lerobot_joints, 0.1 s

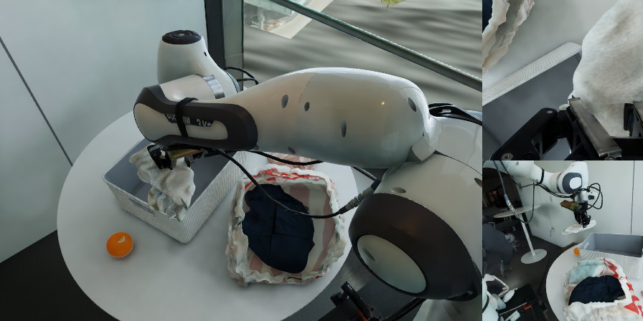R joints 31 11 -18 -105 12 119 10, 600 190 312, 3 14 -99, 4 99 14, 40. Camera 60 336 969, 56 -33 -76, -51 -86 0
{"j1.pos": 31.3, "j2.pos": 11.4, "j3.pos": -17.6, "j4.pos": -104.9, "j5.pos": 12.2, "j6.pos": 119.4, "j7.pos": 10.1, "grip.pos": 46}

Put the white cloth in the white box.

{"j1.pos": 29.4, "j2.pos": 20.6, "j3.pos": -19.4, "j4.pos": -92.8, "j5.pos": 13.9, "j6.pos": 115.3, "j7.pos": 20.9, "grip.pos": 1}
